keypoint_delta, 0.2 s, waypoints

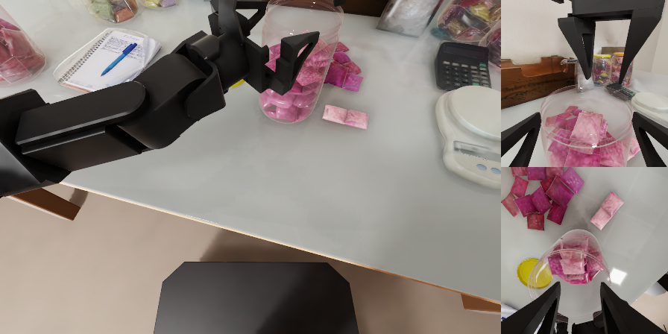R 109 136 345, 7 100 5, 31 3 -95, 41. L 50 174 327, 76 -10 64, 65 0 -76, 97. Base. Camera 357, 1 87 49, 100 -1 0

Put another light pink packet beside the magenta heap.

R478503503516500499519498510 L500500500497500503503500496 B500500500
